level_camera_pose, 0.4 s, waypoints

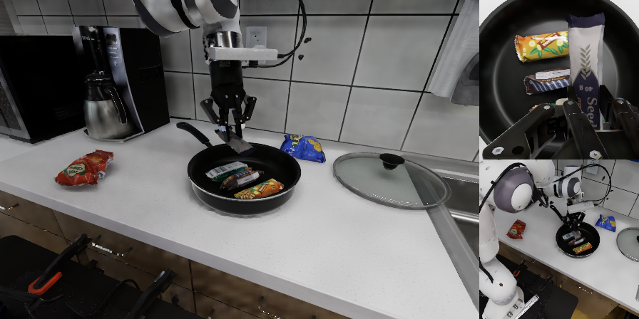R -11 212 514, 13 94 -33, -89 -3 -45, 27. Camera 347, 1 47 88, 100 -2 0
R497553378513594467411497455027

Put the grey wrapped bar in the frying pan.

R503567379515595472415498447000
